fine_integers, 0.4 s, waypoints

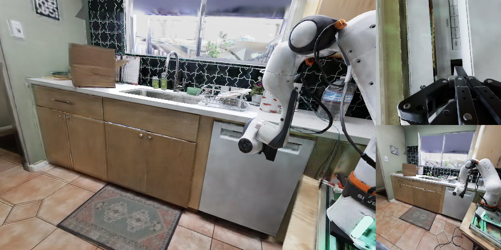R 376 -375 -142, -4 -97 -24, -2 24 -97, 0. Camera 179 633 247, 60 -73 -34, -75 -66 10
37598,-37530,-14235,-111,-24414,19064,27

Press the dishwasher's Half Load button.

30354,-39994,-13500,-525,-24729,18985,0
